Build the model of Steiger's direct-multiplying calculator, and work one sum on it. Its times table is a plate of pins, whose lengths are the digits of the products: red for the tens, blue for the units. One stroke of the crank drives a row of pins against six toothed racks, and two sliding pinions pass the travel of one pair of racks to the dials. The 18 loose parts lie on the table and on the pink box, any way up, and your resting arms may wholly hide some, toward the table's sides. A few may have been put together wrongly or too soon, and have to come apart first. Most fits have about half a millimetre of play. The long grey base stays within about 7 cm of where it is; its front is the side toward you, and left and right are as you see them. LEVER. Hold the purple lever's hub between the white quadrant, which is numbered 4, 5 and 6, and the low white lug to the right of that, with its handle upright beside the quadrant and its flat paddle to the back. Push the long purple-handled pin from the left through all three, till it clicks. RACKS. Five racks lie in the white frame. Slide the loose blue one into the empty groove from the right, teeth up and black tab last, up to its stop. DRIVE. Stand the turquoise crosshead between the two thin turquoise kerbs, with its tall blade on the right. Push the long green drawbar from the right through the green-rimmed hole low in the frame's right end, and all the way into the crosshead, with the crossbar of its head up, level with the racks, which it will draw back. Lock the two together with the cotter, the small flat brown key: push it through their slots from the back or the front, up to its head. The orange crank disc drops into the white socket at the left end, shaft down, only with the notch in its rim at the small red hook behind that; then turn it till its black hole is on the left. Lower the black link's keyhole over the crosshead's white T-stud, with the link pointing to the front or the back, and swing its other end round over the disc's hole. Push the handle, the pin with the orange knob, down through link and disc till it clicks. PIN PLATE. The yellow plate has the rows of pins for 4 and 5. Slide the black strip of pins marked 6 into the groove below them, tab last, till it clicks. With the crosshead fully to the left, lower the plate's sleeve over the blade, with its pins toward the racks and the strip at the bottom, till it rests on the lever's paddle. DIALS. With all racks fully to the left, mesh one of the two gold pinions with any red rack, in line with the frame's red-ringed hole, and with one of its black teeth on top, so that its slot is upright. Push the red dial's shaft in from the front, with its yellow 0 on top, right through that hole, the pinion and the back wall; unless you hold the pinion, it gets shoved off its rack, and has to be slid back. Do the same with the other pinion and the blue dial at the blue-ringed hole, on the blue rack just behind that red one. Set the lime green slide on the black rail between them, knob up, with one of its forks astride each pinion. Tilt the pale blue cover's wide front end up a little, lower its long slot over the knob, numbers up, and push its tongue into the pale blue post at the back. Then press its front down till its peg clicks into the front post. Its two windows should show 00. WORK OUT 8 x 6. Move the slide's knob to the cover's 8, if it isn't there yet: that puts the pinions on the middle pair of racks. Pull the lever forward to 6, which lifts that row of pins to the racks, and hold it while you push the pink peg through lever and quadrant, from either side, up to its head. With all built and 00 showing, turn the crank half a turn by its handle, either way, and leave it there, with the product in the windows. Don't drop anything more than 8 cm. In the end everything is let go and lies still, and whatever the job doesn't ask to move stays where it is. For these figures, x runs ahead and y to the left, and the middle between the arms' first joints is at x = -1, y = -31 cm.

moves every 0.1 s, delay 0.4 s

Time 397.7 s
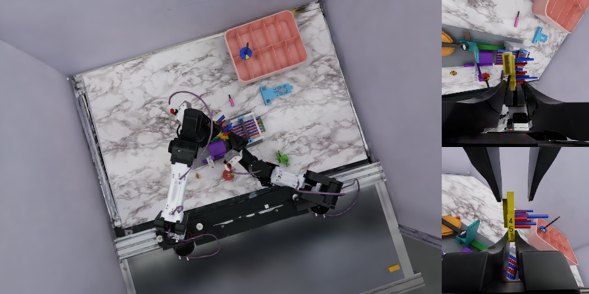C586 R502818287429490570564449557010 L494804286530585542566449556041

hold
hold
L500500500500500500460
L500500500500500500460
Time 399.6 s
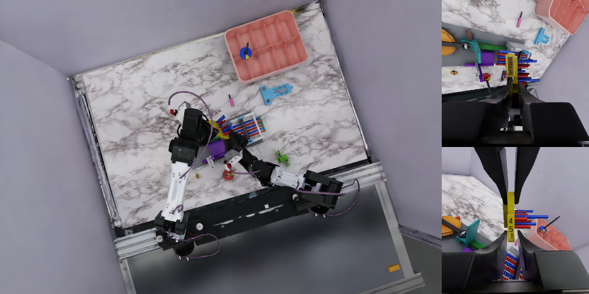C586 R503818287429490570564449557024 L493806286529586541565451557010

R513496486
R514489487501501504500
R512485491502502505500
R511486493502502505500
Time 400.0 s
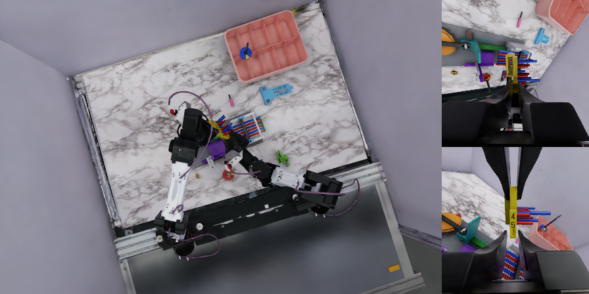C586 R504822285428493569562447559024 L493806286529586541565451557010

R510489495502502504500
R510490495501502503500
R510489495502502503500
R510489494502502503500
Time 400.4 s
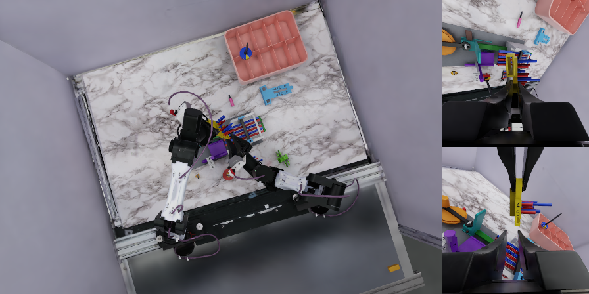C586 R507822281427493568561448559024 L493806286529586541565451557010

R508491497501502503500
R506491499501502503500
R504490501502502503500
R503490501502502503500
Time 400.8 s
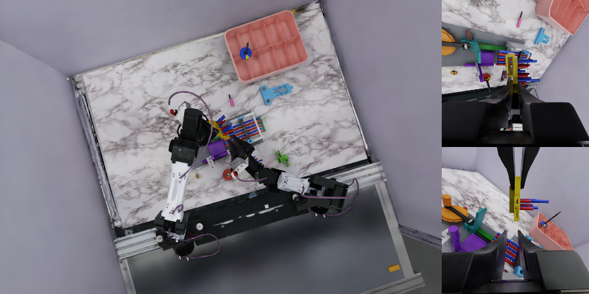C586 R509822279428492569561448559024 L493806286529586541565451557010

R503490501502502503500
R503491501501502502500
R503492500
R502493500
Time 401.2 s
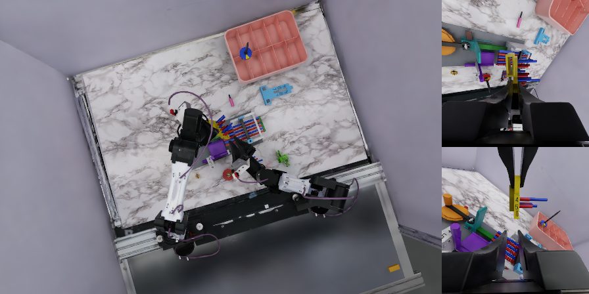C586 R509822279428492569562448559024 L493806286529586541565451557010

R501497500
hold
R499503500
R499503500
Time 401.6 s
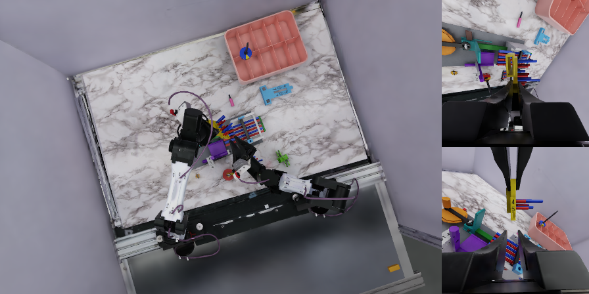C586 R510820279429490570564449558024 L493806286529586541565451557010

R499503500
R499503500
R499503500
R499502500
R499503500
R499502500
R505508495499500498500
R512513491497502496500
R518525477489502492517
R521531465481502489517
R516521455467503491531
R512516450456506492520
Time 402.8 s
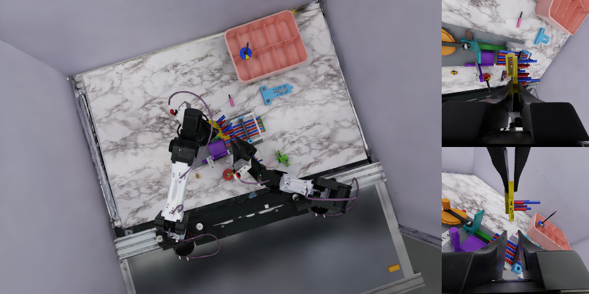C586 R511820278429490570564449557024 L493806286529586541565451557010

R514517448450512492514
R518520444448518493500
R537527440450526491500
R555527438453533489500
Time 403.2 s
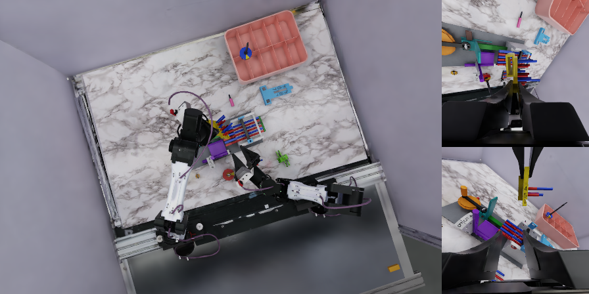C586 R514824266427507568558455567052 L493806286529586541565451557010

R570512444461542494500
R581497451470550499500
R575503457481549505500
R568511462491548510500
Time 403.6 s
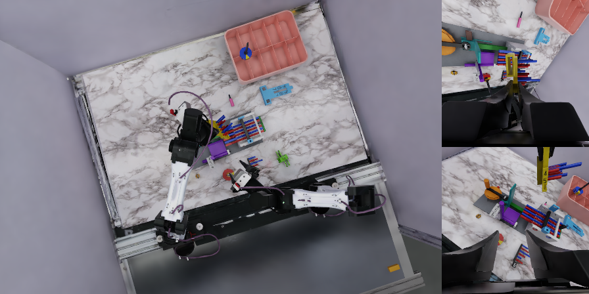C586 R514826247433541562563486577060 L493806286529586541565451557010

R555530472498539510500
R540544481503530511500
R532549494507522511500
R528551508509516509500
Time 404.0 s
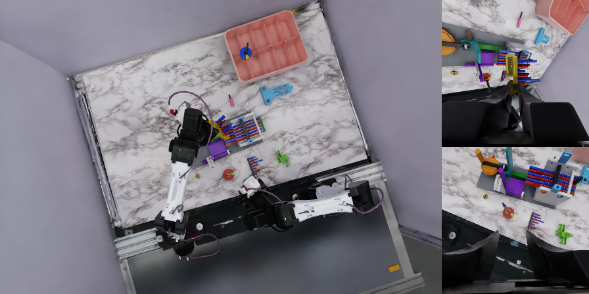C586 R527828232451560564581503559060 L493806286529586541565451557010

R523539519509512507500
R514529518508507507500
R506521517507503506500
R502516520507501504500
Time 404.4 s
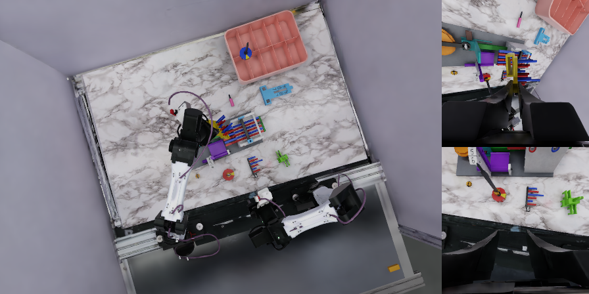C586 R538844225464559572591505542060 L493806286529586541565451557010

R500509521507502502500
R501503522507502500500
R501499519508501499500
R503497515508500498500
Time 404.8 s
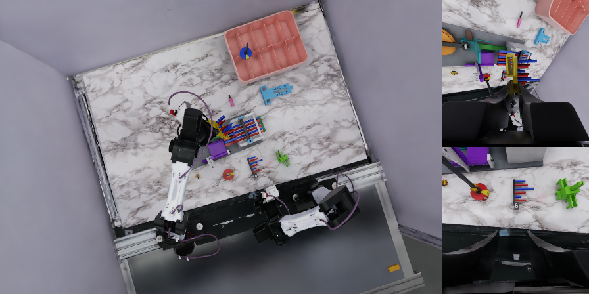C586 R542853228465556575593507537060 L493806286529586541565451557010

R504496513508500499500
R504495512507500498500
R505496512507500498500
R505496512507500498500
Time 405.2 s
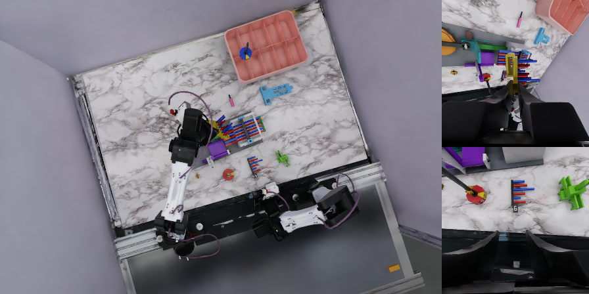C586 R541856230466555576593509535060 L493806286529586541565451557010

R505496511507500498500
R504496508505500499500
R503497506503500499500
R504499503
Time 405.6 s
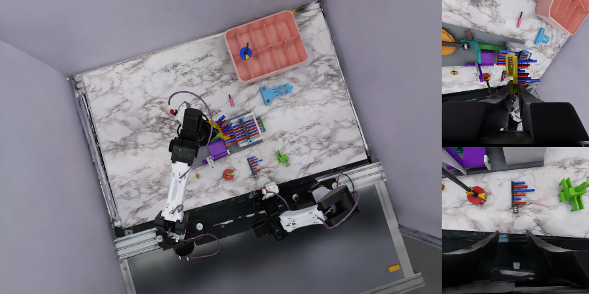C586 R541856231465554577593509536060 L493806286529586541565451557010

R503500502
hold
hold
hold
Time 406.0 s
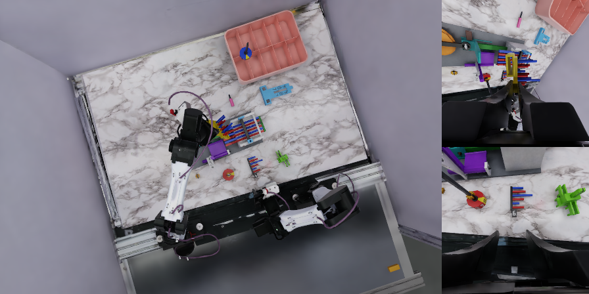C586 R542855233465550579593506536060 L493806286529586541565451557010

hold
hold
hold
hold
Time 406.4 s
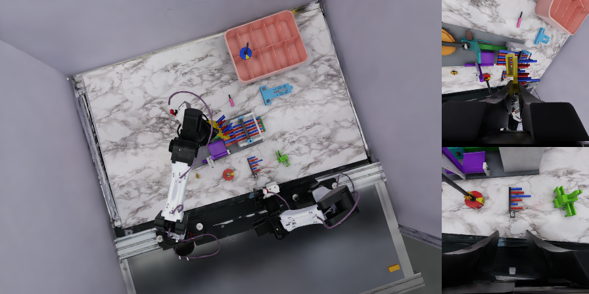C586 R542855234466550579593506537060 L493806286529586541565451557010

R495503501499500500487
R490505503499499501487
R486509508499498502480
R482511511499497503489
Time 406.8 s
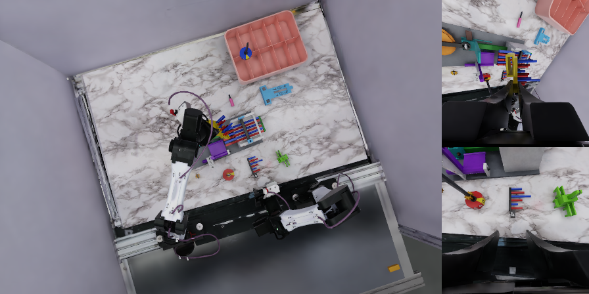C586 R542855234465550579593506537060 L493806286529586541565451557010

R481511514499498504493
R479509515499498505500
R481507513499498505500
R483507511499498504500
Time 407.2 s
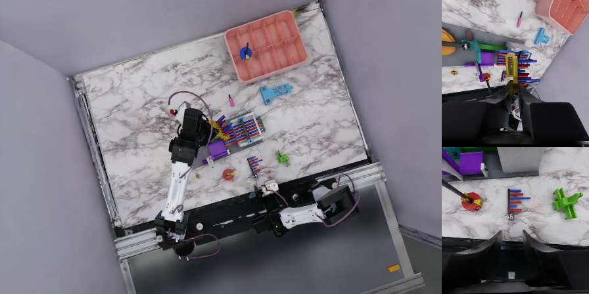C586 R542857236467550580593504536041 L493806286529586541565451557010

R486504507499498504500
R489503504499499504500
R490502500498499504500
R491501498498499504500
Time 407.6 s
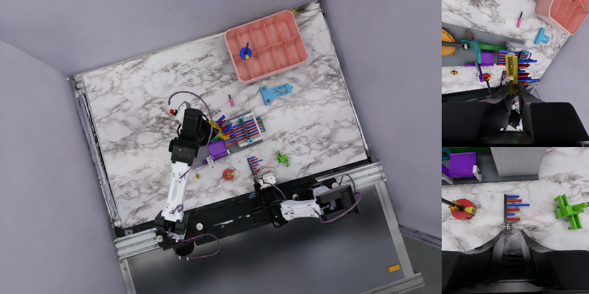C586 R541860243469550581594502535037 L493806286529586541565451557010

R491501497498500504500
R492501497498500504500
R492501497498500504500
R492501497498500504500
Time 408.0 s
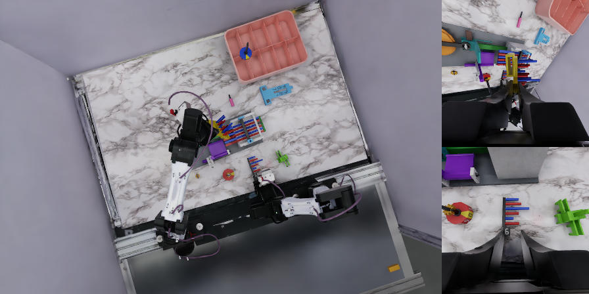C586 R540861246468549581593501536037 L493806286529586541565451557010

R493501497498500503500
R495502497
R497502498
R498502498
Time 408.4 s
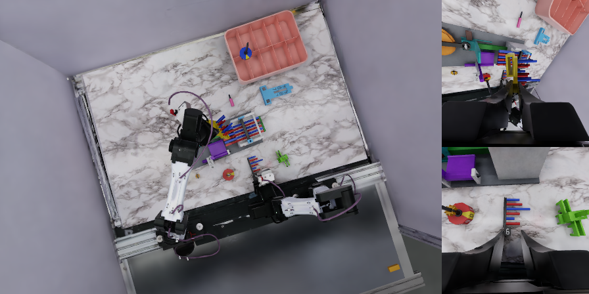C586 R540861246468549581593502536037 L493806286529586541565451557010

R498501498
R498500498
R499500498
R498500499
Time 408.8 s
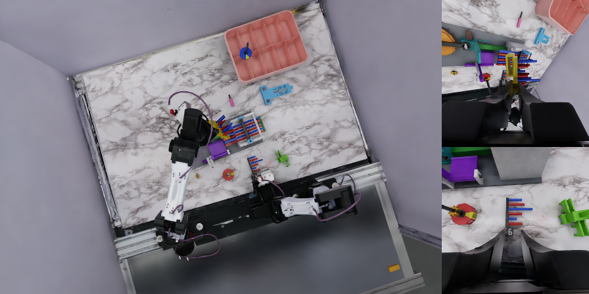C586 R538862245467549581593504536037 L493806286529586541565451557010

R498499499
hold
R498499499
hold
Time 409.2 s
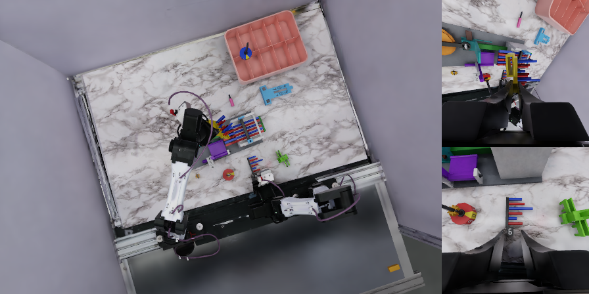C586 R538862245467549580593504536037 L493806286529586541565451557010

hold
hold
hold
hold
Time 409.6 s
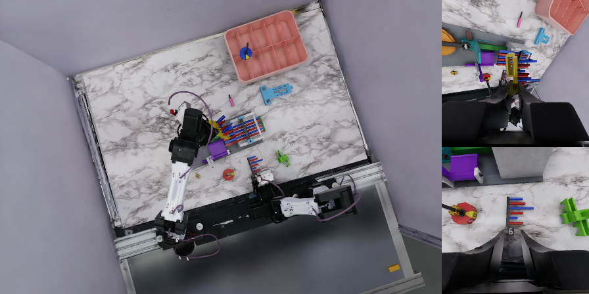C586 R538862245467550580593504536037 L493806286529586541565451557010

R501500500500500500463
R500500500500500500463
R500499500500500500476
R500499501500500500489
R500500500500500500488
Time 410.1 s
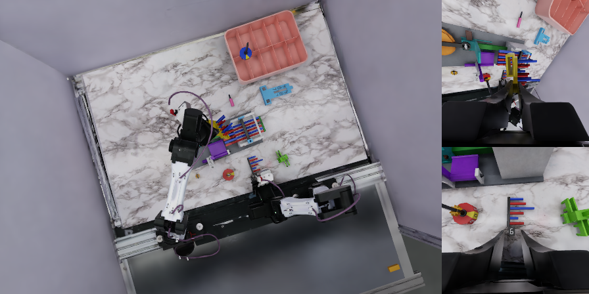C586 R538862245467550580593505536031 L493806286529586541565451557010

R500499500500500500488
R500494500
R500488500
R500479500
R501471500
R502472500
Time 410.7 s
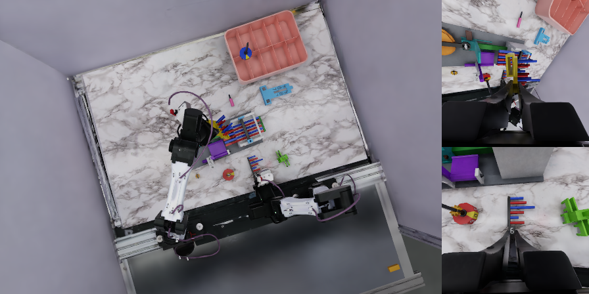C586 R538862245467550580593505536013 L493806286529586541565451557010

R504477500500499499490
R506488501
R507495501
R505498501
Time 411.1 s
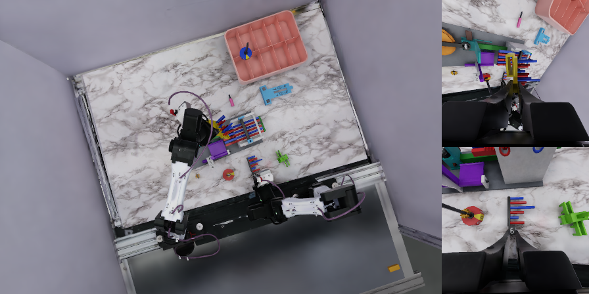C586 R536855244466550580593507536013 L493806286529586541565451557010

R503498500
R502498500
R501498500
R500498500
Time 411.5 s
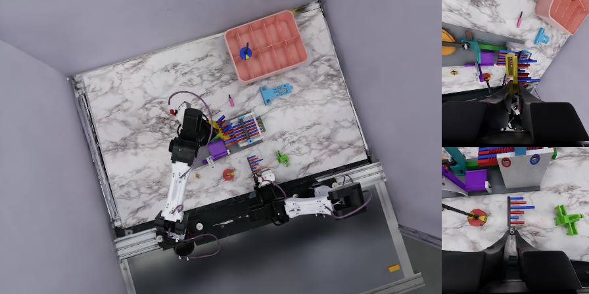C586 R537852245466550580593506536013 L493806286529586541565451557010

R500498500
hold
hold
hold
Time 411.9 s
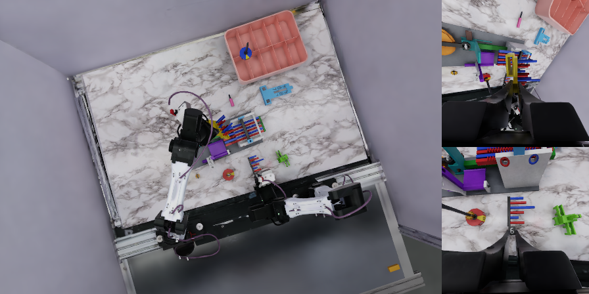C586 R538852245467550580593505536013 L493806286529586541565451557010

hold
R499497501500495493490 L502504495497499499491
R499495501501491486490 L504508490494498497491
R493483503501484479490 L507515481488496496491
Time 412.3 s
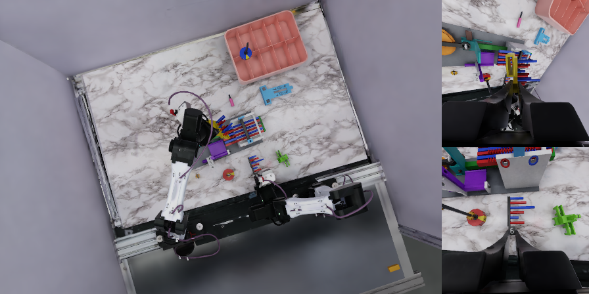C586 R538852245466550580593506536013 L493806286529586541565451557010

R489474505501478475490 L510522472483495496491
R486462509502474475490 L511524466481496496491
R485456512503471476490 L511522463481496496491
R487456513505472479490 L508517465483497496491
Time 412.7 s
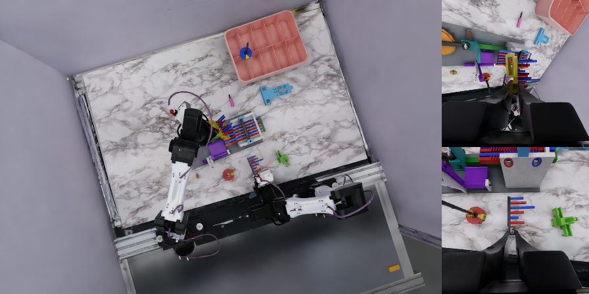C586 R537850245466553578591497542013 L494807286529587540564451559010

R489459513506474482490 L505512468486497497491
R491466511506477486490 L504506472489498497491
R491469510505480489490 L503502475492499498491
R490477510504485494490 L503500479493499498491
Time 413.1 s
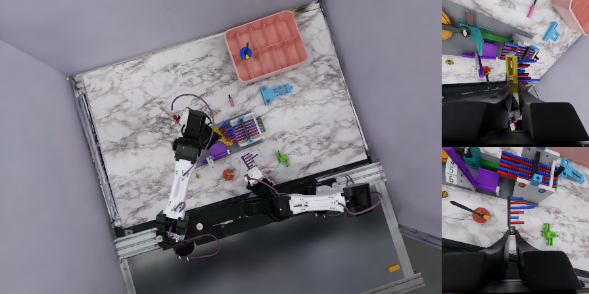C586 R532838248461558572580482557013 L496813281530591530561458567010

R488482511503489497490 L502499481494500498491
R489493509502494499490 L502499483495500498491
R489498507500497502490 L501499483495500499491
R488498504500499504490 L501499483495500499491
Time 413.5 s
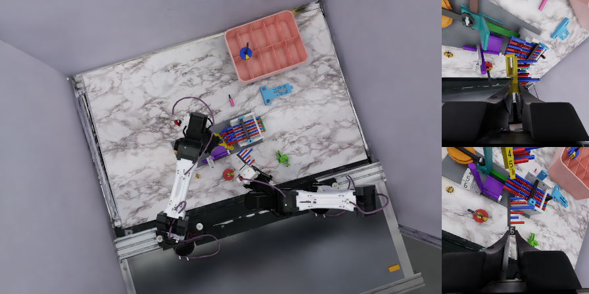C586 R530825253455559566563468571013 L497816277530592524559462572010

R488498502499499505490 L501499483495500499491
R488499500499500505490 L501499485496500499491
R489499500499500505490 L501499490497500499491
R489499500499500505490 L501500495
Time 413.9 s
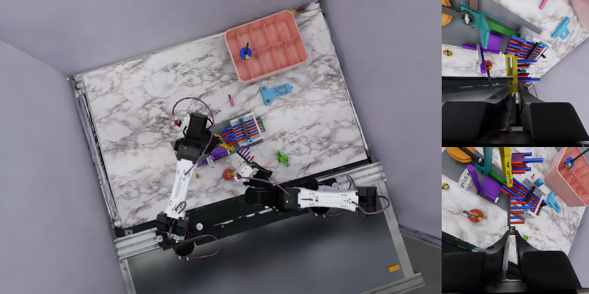C586 R530824256455560566558464573013 L497817277531592523558463572010

R489499500499500505490
R490499500500500504490 L500502501
R493500500 L500502501
R496500500 L500502501
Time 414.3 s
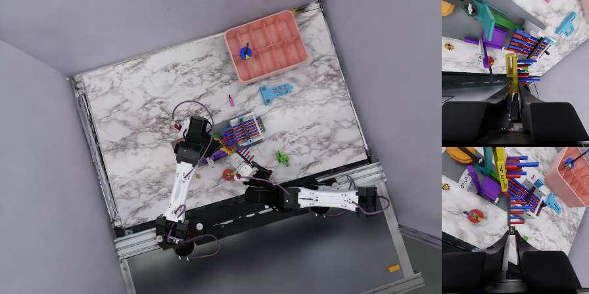C586 R529824256454560566558465573013 L498816273532593520558464573010

L500502501
L500502501
L500502501
R502501500 L500502501
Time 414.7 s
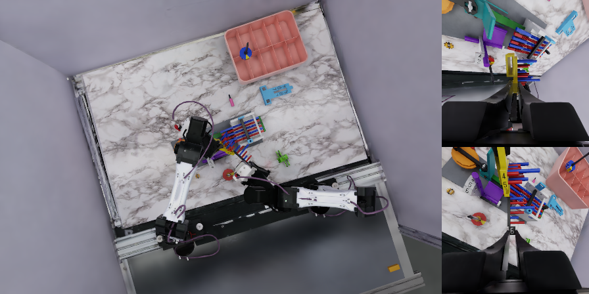C586 R527824256452559565559467573013 L498816273532593520558464574010

L500501501
R502501500
R502501500
hold
R502501500
R502501500
R502499498499499498507
R503496496499499496500
R501490495499498496500
R498484495499498498500
R494481495
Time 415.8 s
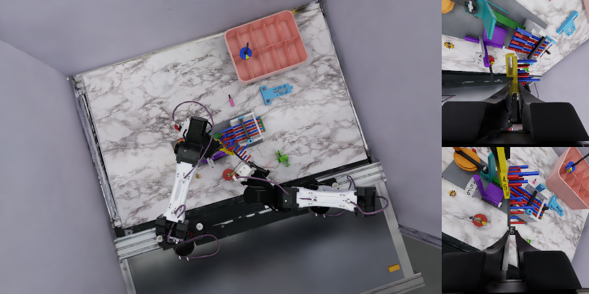C586 R527824256452558565560467573013 L498816272532593520558465574010

R493482494
R491482494
R488481494
R487480496
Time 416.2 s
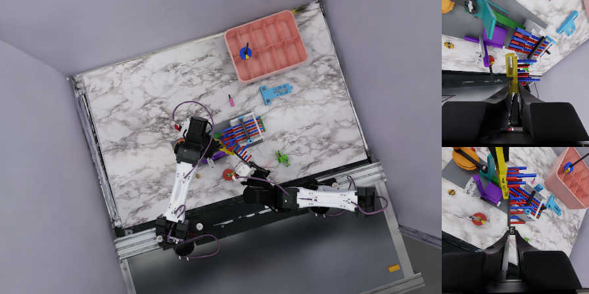C586 R527821256453559565559466573013 L498816272532593520558465574010

R486480497499499503500
R487482498499500504500
R487485498499500504500
R490488498499500504500
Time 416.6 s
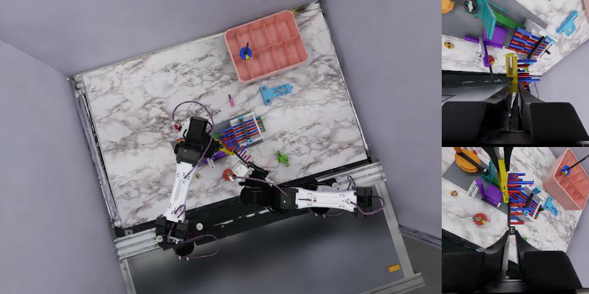C586 R525817256455561565557464574013 L498816272532593520558465574010

R492491498499500504500
R498495495499500504500
R502498493499500503500
R507495489
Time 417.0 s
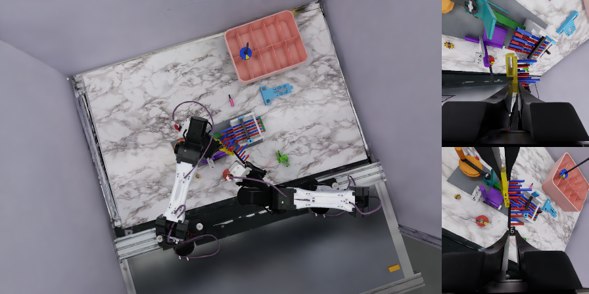C586 R522813256455561565558464574013 L498816272532593520558465574010

R511491485500500502500
R511487484
R509483487
R503480495501501502500
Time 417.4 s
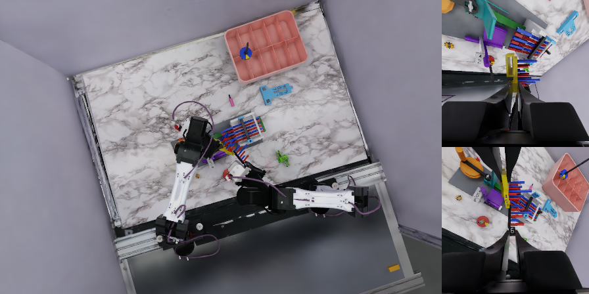C586 R522813256454561565558465574013 L498816272532593519558465574010

R497477501501502503500
R495482503501502503500
R495487504501502502500
R498493504
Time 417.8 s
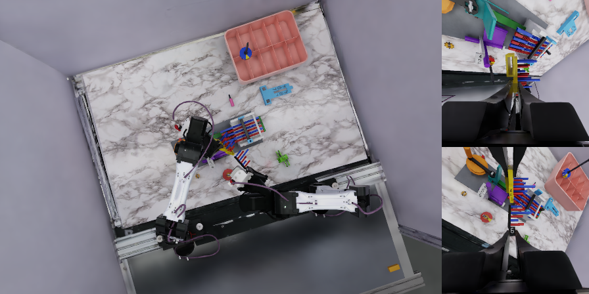C586 R524811251453562563556466575013 L498816273532593519558465574010

R500495503
R501495502
R501495502
R501495502
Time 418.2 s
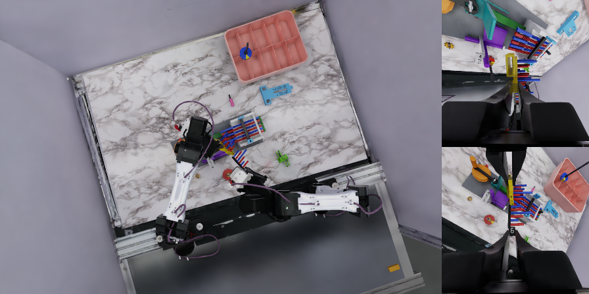C586 R522807251451560563558469575013 L498816273532593519558465574010

R501495502
R501496502
R501498502
R501499502
hold
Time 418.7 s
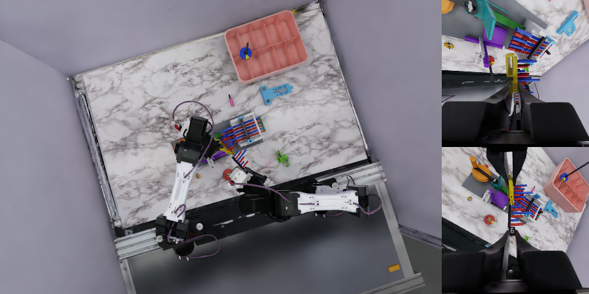C586 R522806251451560563558469575013 L498816273532593519558465574010

hold
hold
hold
R501502501499501498490
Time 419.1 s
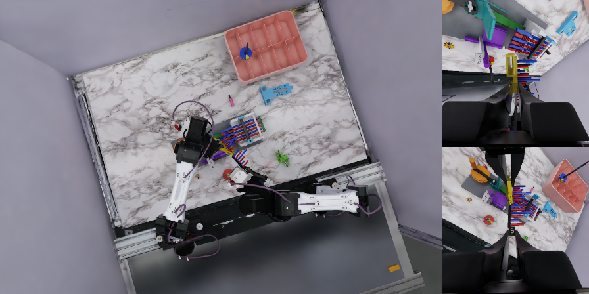C586 R522805251451560564558468575013 L498816273532593519558465574010

R503504502498502495490
R502504503497503493490
R502505503497503492490
R500504501497502494490
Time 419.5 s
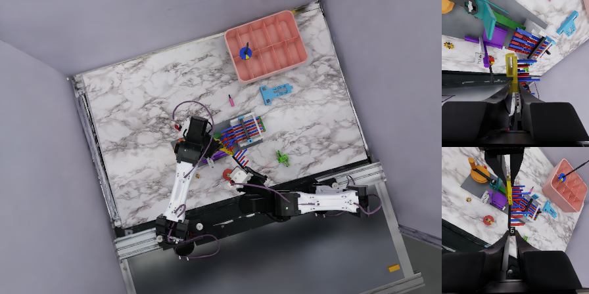C586 R522805251451560564558468574013 L498816273532593519558465574010

R500504500497501496490
R500503499497500497490
R501502498
R501503497
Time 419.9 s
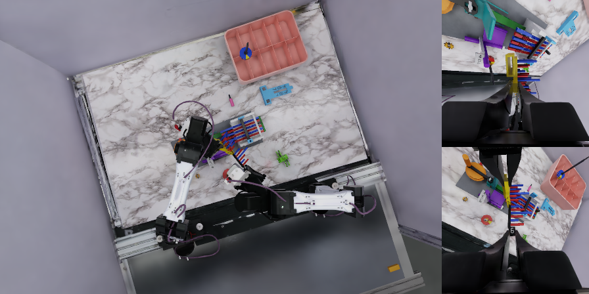C586 R521805253457562565559465573013 L498816273532593519558465574010

R501503496
R500504496
R500503496
R499503497
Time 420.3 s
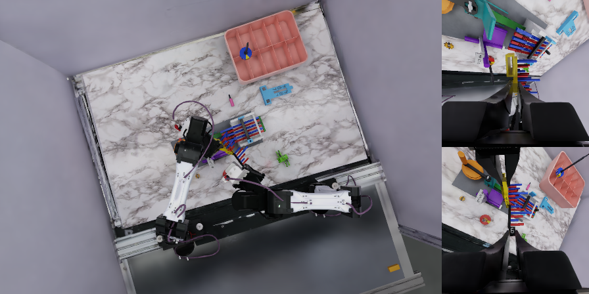C586 R521805253460564565560464572013 L498816273532593519558465574010

R499503497
R499502498
hold
hold
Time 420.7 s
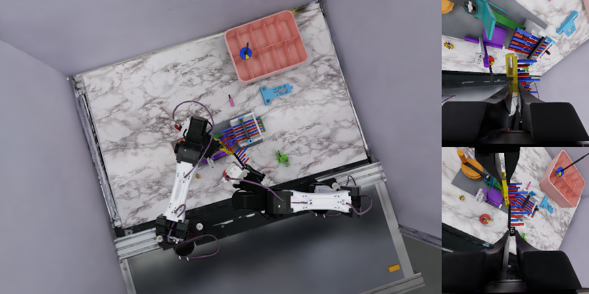C586 R522806253460565565559464572013 L498816273532593519558465574010

hold
hold
hold
R498501501501499500490
